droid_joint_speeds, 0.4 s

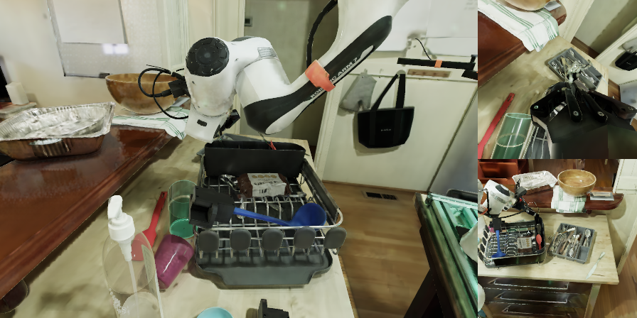R joints 34 34 -24 -99 -48 130 -93, 715 21 197, 33 -68 -65, -70 -64 31, 9. Camera 382 615 452, 36 -82 -45, -91 -42 4

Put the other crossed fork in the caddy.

[0.00, -0.01, 0.00, 0.00, -0.01, -0.01, 0.02, 0.64]
